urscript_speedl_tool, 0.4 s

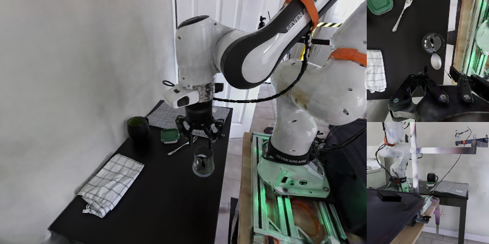R 42 375 424, 6 100 1, 95 -6 -30, 60. Camera 572, -2 56 83, 100 3 0

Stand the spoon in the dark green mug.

speedl(in_tool([-0.002, 0.002, 0.112, 0.00, -0.01, -0.17]), a=5)
rq_move(81)
